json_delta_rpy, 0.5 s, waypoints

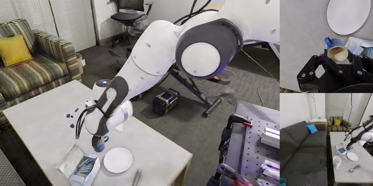R 706 90 96, 19 9 -98, -45 89 0, 63. Camera 247 462 779, 42 -70 -58, -86 -51 0

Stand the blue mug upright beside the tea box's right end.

{"arm": {"position": {"x": 2.4, "y": 2.7, "z": -23.2}, "rotation": {"roll": 0.0, "pitch": 0.0, "yaw": 0.3}, "grip": 0.27}}
